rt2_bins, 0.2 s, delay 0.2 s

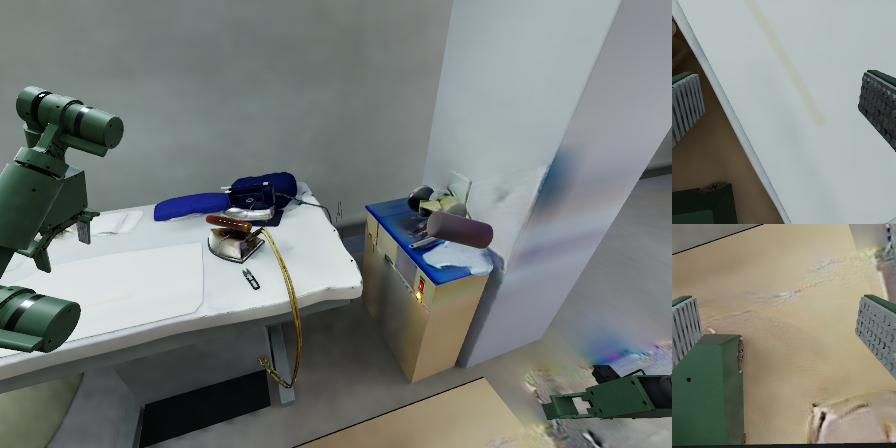R 368 -435 3, 30 1 -95, 1 -100 -1, 85. L 603 596 190, 6 40 -91, 99 -15 0, 85. Base. Head 0 34. Camera 109 -1 597, 83 0 -55, 0 -100 -1

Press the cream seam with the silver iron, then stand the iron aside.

0 128 128 128 128 128 128 0 128 128 128 128 128 128 0 134 123 125 128 128
